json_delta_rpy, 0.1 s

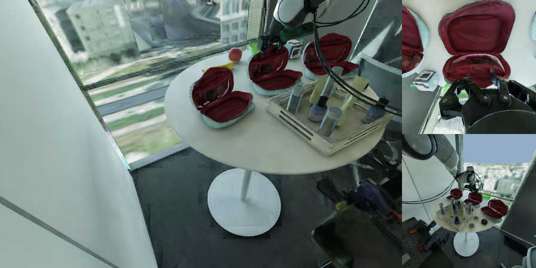R 820 -68 126, 35 -4 -94, 7 100 -2, 63. Camera 146 562 500, 67 -26 -70, -43 -90 -8

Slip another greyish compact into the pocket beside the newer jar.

{"arm": {"position": {"x": -5.2, "y": -3.6, "z": 11.9}, "rotation": {"roll": 0.6, "pitch": 0.9, "yaw": -0.7}}}
